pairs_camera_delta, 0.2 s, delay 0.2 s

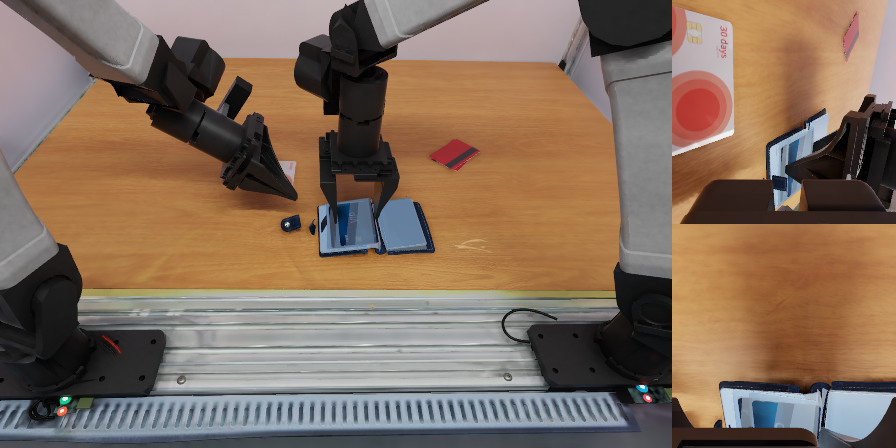R 29 -13 579, -4 71 70, 100 -1 7, 54. L -65 -42 557, 79 40 47, 61 -59 -53, 0. Camera 425, 2 -70 -71

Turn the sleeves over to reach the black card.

R: position x=+5 y=-6 z=-11 rotation rx=-1.5 ry=-12.7 rz=+12.5 grip=-5
